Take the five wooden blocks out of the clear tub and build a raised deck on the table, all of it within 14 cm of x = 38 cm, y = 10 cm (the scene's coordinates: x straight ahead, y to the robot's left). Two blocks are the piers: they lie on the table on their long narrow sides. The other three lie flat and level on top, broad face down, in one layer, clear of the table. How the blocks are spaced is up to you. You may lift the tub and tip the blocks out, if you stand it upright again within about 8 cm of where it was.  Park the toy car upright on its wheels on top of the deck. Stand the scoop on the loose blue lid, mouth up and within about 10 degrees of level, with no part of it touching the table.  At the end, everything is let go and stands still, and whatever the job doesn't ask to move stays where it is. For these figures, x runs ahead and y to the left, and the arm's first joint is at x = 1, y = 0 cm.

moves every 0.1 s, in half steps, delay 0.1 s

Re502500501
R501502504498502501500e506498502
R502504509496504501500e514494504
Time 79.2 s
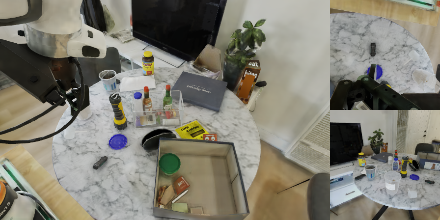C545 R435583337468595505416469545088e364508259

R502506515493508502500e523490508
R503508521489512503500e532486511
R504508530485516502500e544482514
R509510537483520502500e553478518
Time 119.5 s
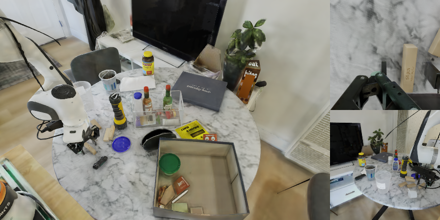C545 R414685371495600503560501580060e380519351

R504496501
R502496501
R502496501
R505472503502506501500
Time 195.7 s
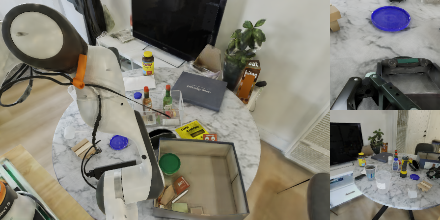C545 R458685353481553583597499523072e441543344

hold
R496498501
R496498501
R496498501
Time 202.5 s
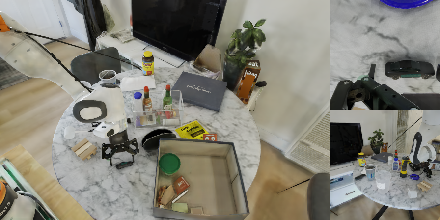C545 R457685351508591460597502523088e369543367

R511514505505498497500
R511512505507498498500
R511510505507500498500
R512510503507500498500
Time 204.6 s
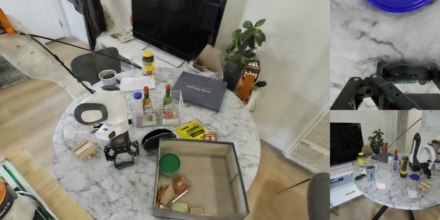C545 R459687352509592463597500524072e372544368

R499498496498500499460
R499498496498500499460
R499498496
R499498496
R499498496
hold
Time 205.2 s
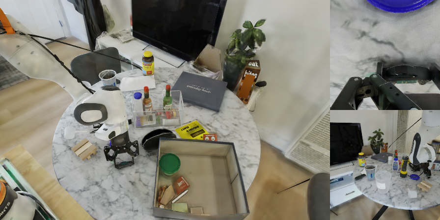C545 R459687352509592462597500524072e372544368

R496472499501498502490
R493446502505498505490
R475438510514492516490
R452442516525488529490
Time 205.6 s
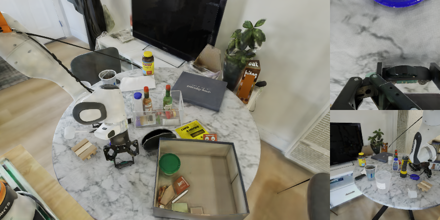C545 R459684352510592463597499525072e371542366

R435456520533486540490
R429466525540486546490
R430472529543486547490
R433474534548486546490
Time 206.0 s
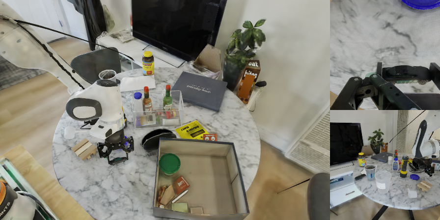C545 R452679353499596473594510534072e375529360

R434476538548486544490
R433476540549486542490
R435474543550486538490
R437474541550486536490
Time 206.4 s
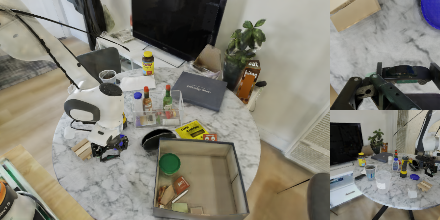C545 R442676355480598491587522544072e386519351

R440474540551486534490
R442474538551486534490
R447474538551486532490
R448474538552488530490
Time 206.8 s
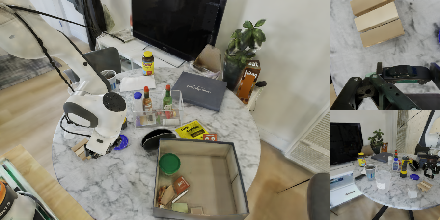C545 R432674359463592510579526556072e394514344

R451474537551488528490
R451476535551490528490
R451476535551490526490
R454478533551490526490
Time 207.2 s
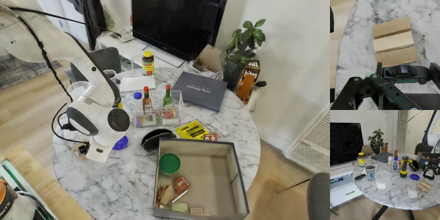C545 R423670362448581527570523568072e400513341

R457482530550492524490
R460486527550492524490
R476498519533496515490
R484514514527498514490
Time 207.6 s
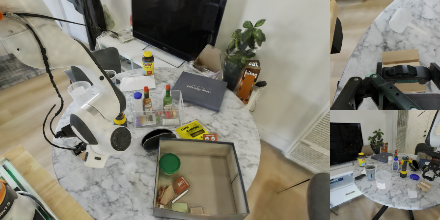C545 R414666366436564541563513577072e406514341

R487524517524498511490
R495526517518500509490
R505534512511500505490
R514538510505502503490
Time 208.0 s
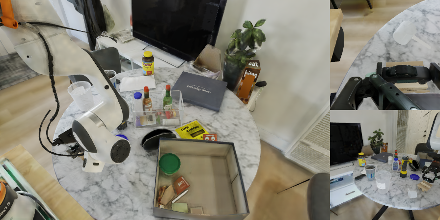C545 R410666367432556547561508579072e409518345

R518532511
R518532511
R518530511
R516530510
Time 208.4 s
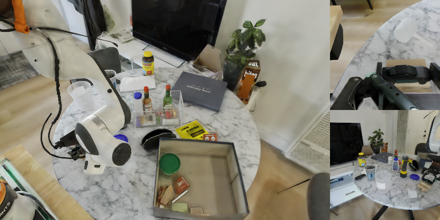C545 R409669367431555547560508580072e410521348

R516528508
R516528508
R516528508
R516526508
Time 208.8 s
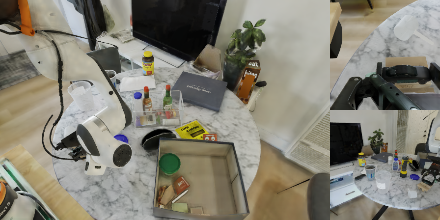C545 R409671367431555547560508580072e411523350

R516524508
R516520508
R516516508
R516514510
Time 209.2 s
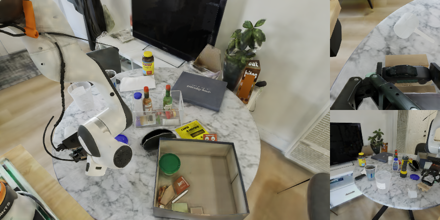C545 R410673367431555546560508580072e411525351

R516514510
R513512507
R510510503
R504508501
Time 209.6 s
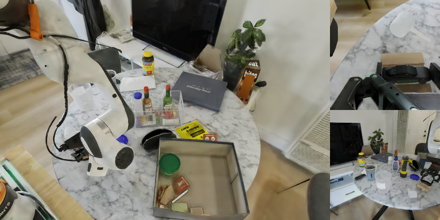C545 R411674368431554548561507579072e413526352

hold
hold
hold
hold
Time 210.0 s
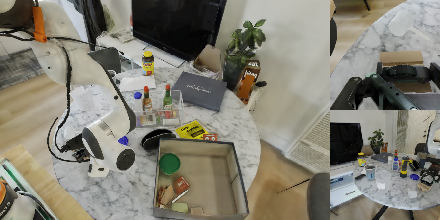C545 R412674369431554549562507578072e414528353

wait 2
R499500498501498498517
R499500498501498498517
R501500498499500498517
R501500498498500499510
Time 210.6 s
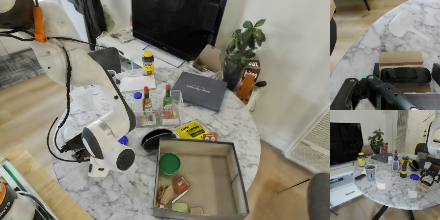C545 R412674369431554549561507579083e414528353

hold
hold
hold
hold
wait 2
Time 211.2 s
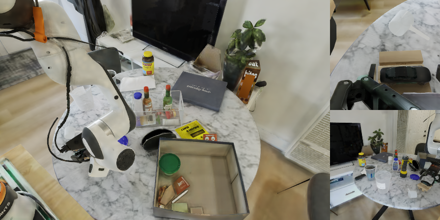C545 R412675368431554549561507579088e413527352

hold
R501488496
R506478493
R510462492496502499500
R513444491494502498500
R495434503482506491500
R476430519471510484500
R454430533464512480500
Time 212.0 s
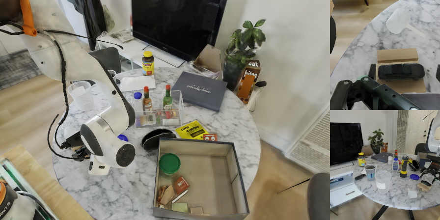C545 R415672368435560547563509577088e410522348

R436432545462514480500
R432440546462518478500
R437448543464522478500
R441460542467524477500
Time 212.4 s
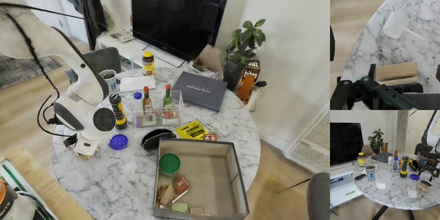C545 R408666375447577535569516570088e397508335

R444470541467524477500
R446480541465524474500
R448488540465524474500
R450498539464522472500
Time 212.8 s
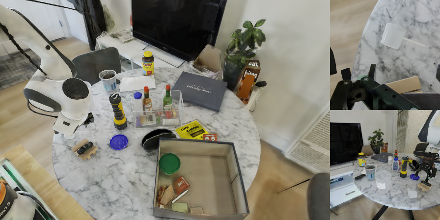C545 R400662382462589525580518557088e390503326

R454506542466522470500
R457518546466522470500
R458528549467522468500
R476532535475516477500
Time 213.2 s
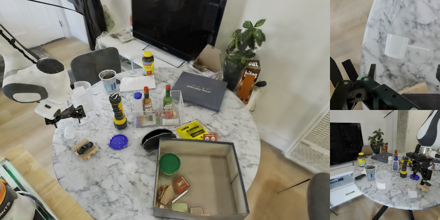C545 R392662387478597513588514545088e383503326

R484540529477514477500
R493542525479514478500
R498540524479512478500
R498536524480510480500
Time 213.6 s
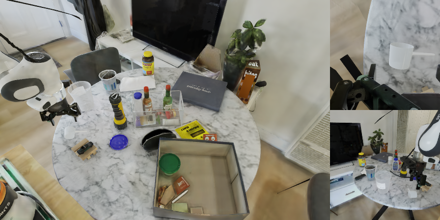C545 R387665392489599504593509536088e375506331

R497532520483508485500
R500530515483506487500
R501526511484506490500
R502524509484506492500
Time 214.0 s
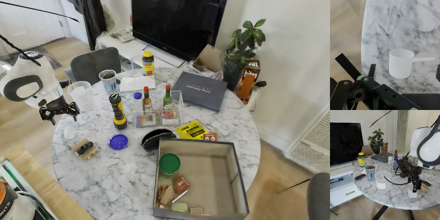C545 R385669395497600500595502531088e367509335

R500522508484504492500
R500520506484504492500
R503516503485502494500
R506512500488500497500
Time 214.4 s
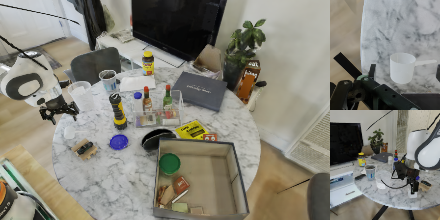C545 R383671397502600496596500527088e362512337

R509508496490500499500
R510506494490500499500
R508504494490500499500
R506504493490498499500
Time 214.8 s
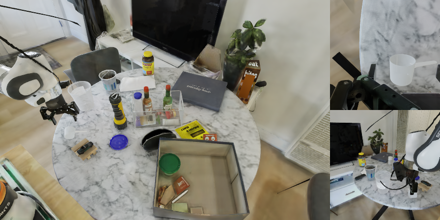C545 R383671397502600495596499527088e361513338

R505504495492498500500
R503504497
R502504499
hold
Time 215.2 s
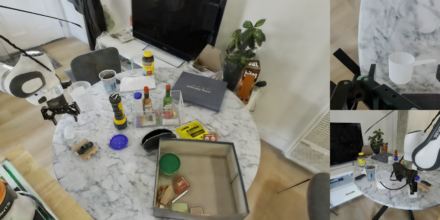C545 R384672397502600492596500528088e361514339

hold
hold
hold
hold
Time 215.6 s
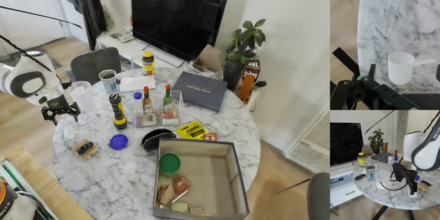C545 R384672397503600491596500528088e360514339

R499514498500500500477
R497528497500500500477
R497536497502498501480
R498538499501500502491
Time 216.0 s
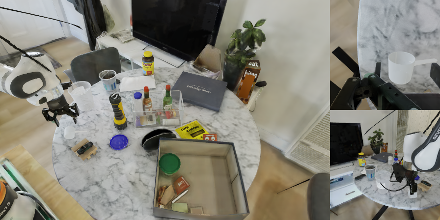C545 R384673396503599490596500528070e360515340

R501536504
R506532508
R508530510506498502500
R506528510506498502500
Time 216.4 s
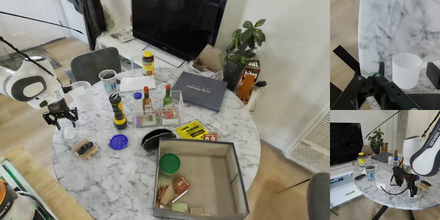C545 R383677395503599488596501527065e358518343

R506528510508496502500
R504526509508496502500
R504520509506498502500
R506514510506498500500
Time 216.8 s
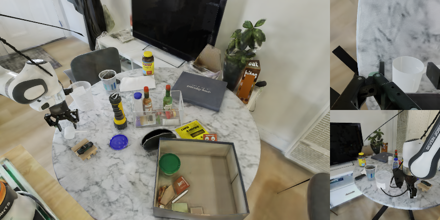C545 R384680395503599489596501528065e358520345

R504510509506498500500
R504508507506498502500
R502508507506498502500
R502508507506498502500
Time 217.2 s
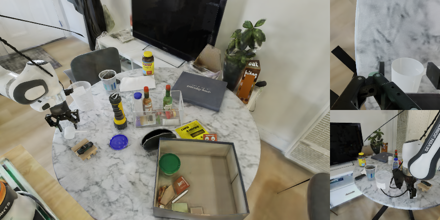C545 R384681395503599489596500528065e357521346

R503506505
R503504503
hold
hold
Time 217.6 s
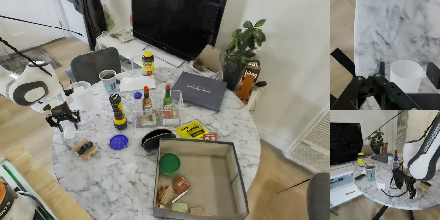C545 R384682396503600491596500529065e358521347

hold
hold
hold
R498498499500502500460
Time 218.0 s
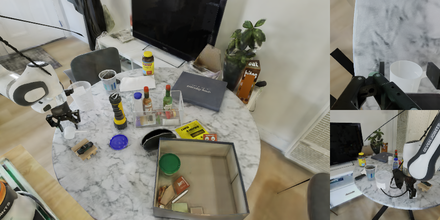C545 R384682396503600491596500529065e358521347

R500498500500502500460
R500498500500500500460
R500498500500500500460
R500498500500500500460
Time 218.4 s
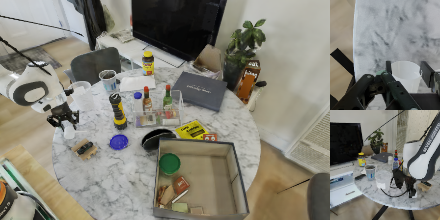C545 R384682396503600491596500529048e358521347

R500498500500500500460
R500498500500500500460
R500498500
R500498500
R500498500
R500498500
R502468499502502501490
R507436498501502502490
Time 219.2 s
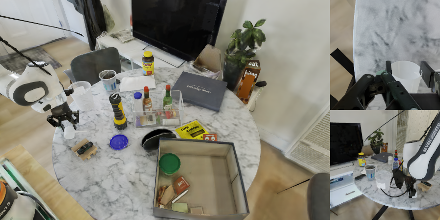C545 R384682396503600491596500529048e358520346

R536402489507504512490
R557380472511504522490
R578376455518506532490
R591376446525506540490
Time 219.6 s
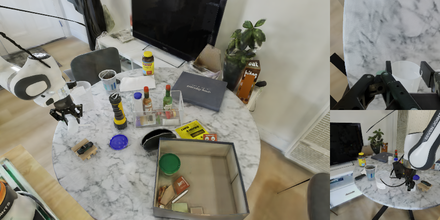C545 R392671399502600497596499527048e364514340

R585400446533504540490
R576422454540504536490
R546446467536502526490
R546466473539502519490
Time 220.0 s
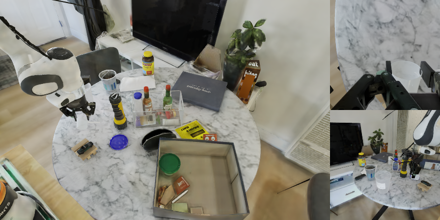C545 R408658393485598513596511524048e383504328

R551478478543504516490
R563490480548504513490
R574496480553506512490
R576498485557504513490
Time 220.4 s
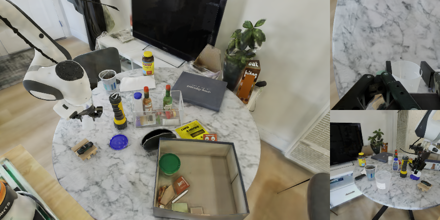C545 R416656390479592533596514523048e390502323

R578502488557504511490
R575510489556504507490
R571518488555504504490
R566528486551502501490
